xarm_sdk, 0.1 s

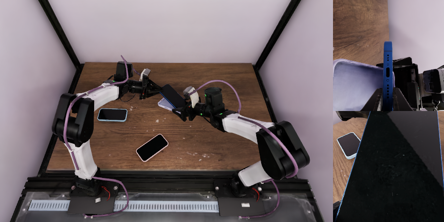R 335 -56 145, 45 79 -41, 81 -56 -18, 76. L 394 33 185, 7 -96 -28, -3 -28 96, 8. Camera -148 4 845, 54 0 -84, 1 -100 1
right.set_servo_cartesian([335.1, -56.2, 144.9, -156.2, -63.2, 33.9])
right.set_gripper_position(730)
left.set_servo_cartesian([394.2, 32.6, 184.6, 106.3, -2.8, 3.5])
left.set_gripper_position(74)

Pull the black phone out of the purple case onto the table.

right.set_servo_cartesian([331.6, -113.8, 90.8, -163.5, -56.2, 33.3])
right.set_gripper_position(690)
left.set_servo_cartesian([456.4, 72.4, 160.3, 109.8, 0.1, 16.4])
left.set_gripper_position(0)
